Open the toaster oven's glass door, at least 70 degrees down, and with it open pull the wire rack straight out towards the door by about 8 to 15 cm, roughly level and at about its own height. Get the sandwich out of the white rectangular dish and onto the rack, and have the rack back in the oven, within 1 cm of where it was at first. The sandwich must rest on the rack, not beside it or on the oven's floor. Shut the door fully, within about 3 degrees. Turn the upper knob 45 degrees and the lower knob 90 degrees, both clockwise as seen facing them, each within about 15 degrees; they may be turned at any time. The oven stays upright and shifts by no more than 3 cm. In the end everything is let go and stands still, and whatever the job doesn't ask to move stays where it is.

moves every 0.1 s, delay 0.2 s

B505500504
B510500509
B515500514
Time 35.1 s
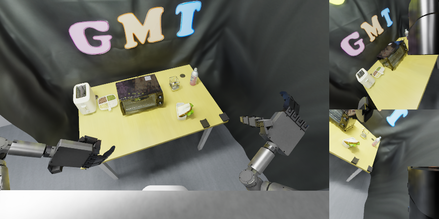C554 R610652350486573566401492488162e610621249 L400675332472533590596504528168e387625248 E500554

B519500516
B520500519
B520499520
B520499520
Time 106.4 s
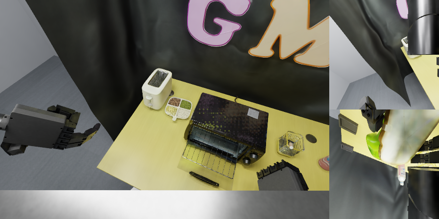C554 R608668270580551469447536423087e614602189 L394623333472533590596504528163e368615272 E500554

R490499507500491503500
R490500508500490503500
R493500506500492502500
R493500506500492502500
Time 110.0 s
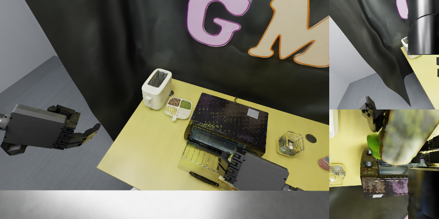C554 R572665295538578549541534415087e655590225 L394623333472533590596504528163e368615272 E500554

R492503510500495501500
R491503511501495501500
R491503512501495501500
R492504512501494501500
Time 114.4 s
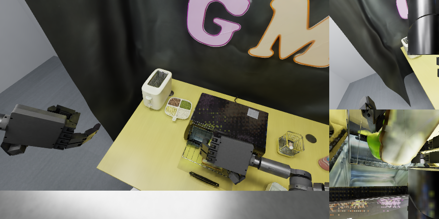C554 R562685322527579556552537423087e642603255 L394623333472533590596504528163e368615272 E500554

R500501500500499500540
R499500500500499500540
R500500500500500500518e499503495
Re499503495
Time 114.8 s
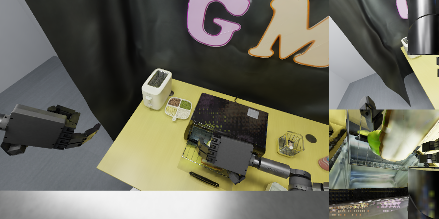C554 R561685322526579556552538423118e642604256 L394623333472533590596504529163e368615272 E500554

hold
hold
hold
hold
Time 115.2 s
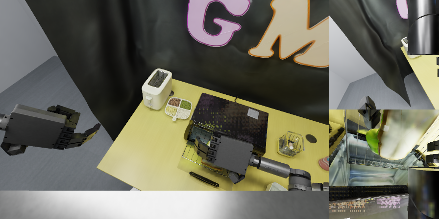C554 R561684322526578556552538424128e642604255 L394623333472533590596504528163e368615272 E500554

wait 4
R498496496
R496492492
R496490491
R496489492
R496489492
R498493495
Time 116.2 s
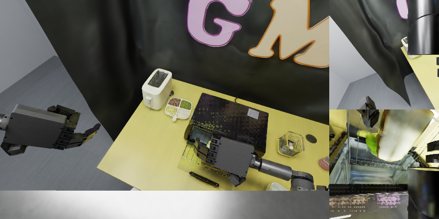C554 R560682319526579556552537423129e643603252 L394623333472533590596504528163e368615272 E500554

R498494495500499499500
R496492492
R495490491501499498500
R496490491
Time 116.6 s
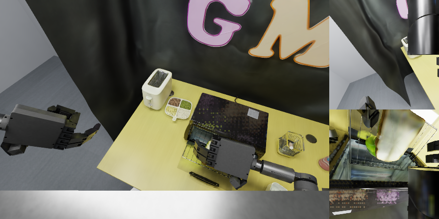C554 R558678316526579556553536423129e645602250 L394623333472533590596504528163e368615272 E500554

R496490491500499498500
R496491491
R496492493501499499500
R496497492502496494488
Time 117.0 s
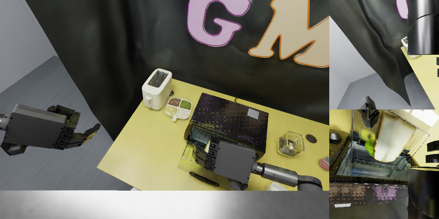C554 R556674312528577557555535425129e647602246 L394623333472533590596504528163e368615272 E500554

R494500490502493488488
R496500494501495492495
R495500495502495492491
R494502492503492488491
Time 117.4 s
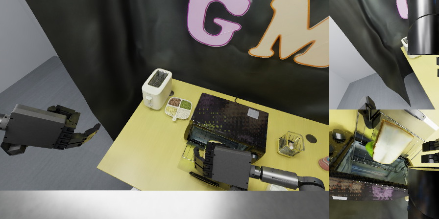C554 R554674307532573560564530429118e646602244 L394623333472533590596504528163e368615272 E500554

R494500494502495492500
R496500495502496492491
R494501492502493488491
R495500495502495492500
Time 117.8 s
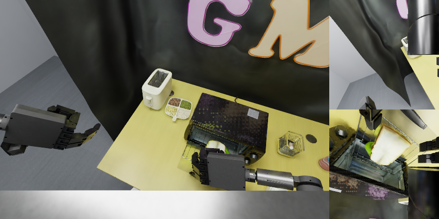C554 R553674304536567565574522436107e644605243 L394623333472533590596504528163e368615272 E500554

R495500496502496492491
R495502492502494488491
R495500495502495492500
R496500496503495492491
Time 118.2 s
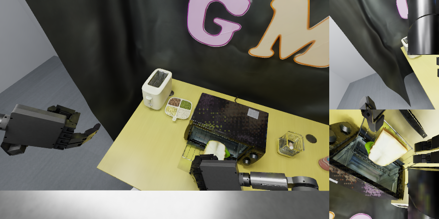C554 R550675300540559570582510444094e640608244 L394623333472533590596504528163e368615272 E500554

R495502493503493488490
R495501495502496492500
R495500496502496492491
R494501493503494488491
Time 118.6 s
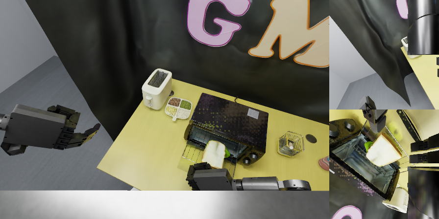C554 R548676296540552576588499453083e635612247 L394623333472533590596504529163e368615272 E500554

R494500496502496492500
R495501496502495492491
R495503494503493488491
R495501497502496492500
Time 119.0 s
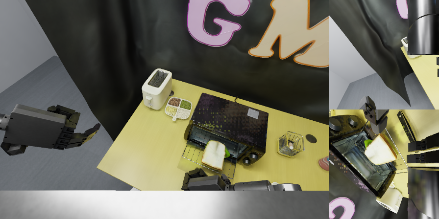C554 R546677292540544580591488461072e629615250 L394623333472533590596504529163e368615272 E500554

R499503505502499497495e492504498
R502508508502500499495e497503496
R503509507501501499500
R504508508501501498500
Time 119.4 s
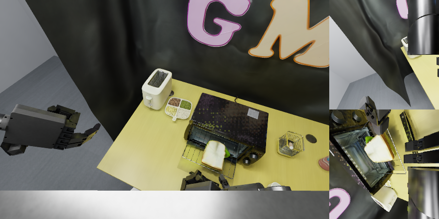C554 R544678291538538584592480467063e623617253 L394623333472533590596504529163e368615272 E500554

R503507508
R503506507500501499500
R503506506501500498500
R502503506
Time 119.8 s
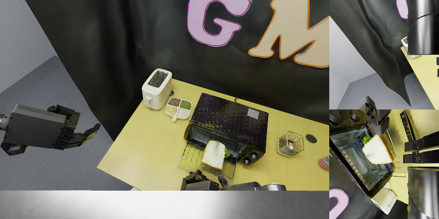C554 R545682293538537585592478468062e623617253 L394623333472533590596504529163e368615272 E500554

R502503505
R502503506
R503504507
R503503506
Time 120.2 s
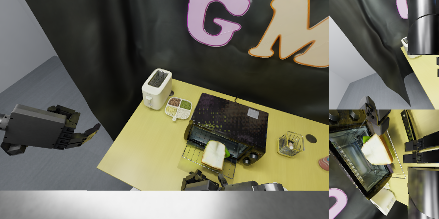C554 R545684294538536585592477469063e622617254 L394623333472533590596504529163e368615272 E500554

R503503506
R502503506
R502502505
R503502505
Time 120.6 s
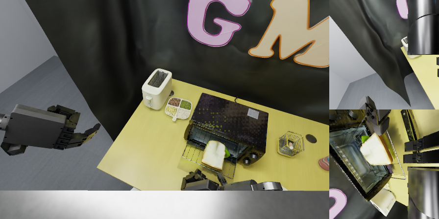C554 R546685295538536585592477469063e623617254 L394623333472533590596504529163e368615272 E500554

R503502505
R502501505
R502501505
R502502505
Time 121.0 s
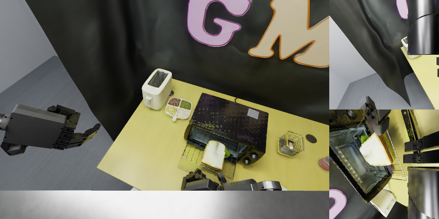C554 R546686296538536585592477469062e623616255 L394623333472533590596504529163e368615272 E500554

R502502505
R502501504
R502501504
R502502505
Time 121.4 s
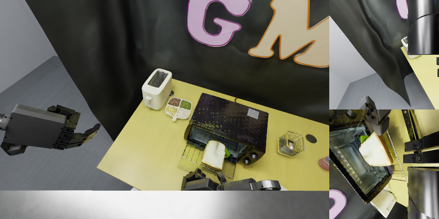C554 R546687296538536585592477469062e623616255 L394623333472533590596504529163e368615272 E500554

R502502505
R502501505
R502501504
R502500504
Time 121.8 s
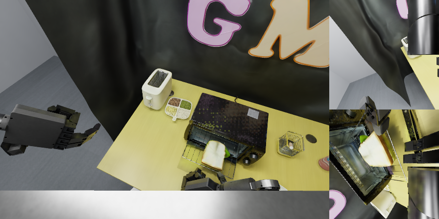C554 R546688297538536585592477469062e623616255 L394623333472533590596504529163e368615272 E500554

R502500503
R502500503
R502499503
R501500502
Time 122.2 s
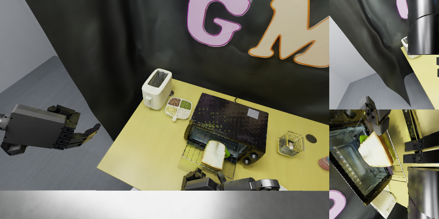C554 R547688297538536585592477469062e623616255 L394623333472533590596504529163e368615272 E500554

hold
hold
hold
hold
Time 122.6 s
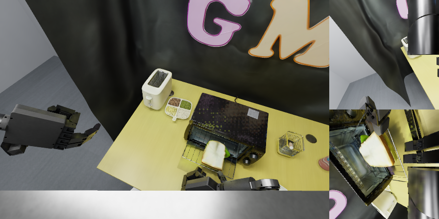C554 R547688298538535585592477468062e623616255 L394623333472533590596504529163e368615272 E500554

R502500506
R505500511499501501500
R505500510
R505500510
R505500511
R504500509
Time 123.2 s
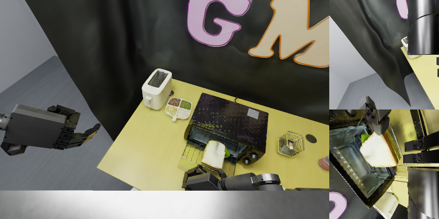C554 R548688301539537584592477467063e624615257 L394623333472533590596504529163e368615272 E500554

R505499510
R506498512
R507497514
R505498511
